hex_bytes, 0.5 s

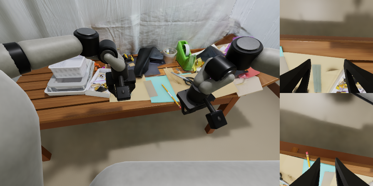R 169 398 300, -5 99 11, -92 -1 -40, 22. L -69 398 384, 0 100 0, -98 0 -20, 50. Base. Camera 527, 0 72 70, 100 0 0

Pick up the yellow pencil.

800800800800800800C1280080080080080080072894482E800
